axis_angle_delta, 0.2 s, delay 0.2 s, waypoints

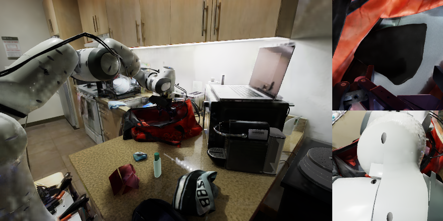R 757 237 116, 7 20 -98, -13 97 19, 88. Camera 93 -515 530, 63 70 -33, 74 -67 -2

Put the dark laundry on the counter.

position: -0.8 -0.1 0.7; rotation: -0.45 -0.11 -0.89 7.5; gripper: 8.8
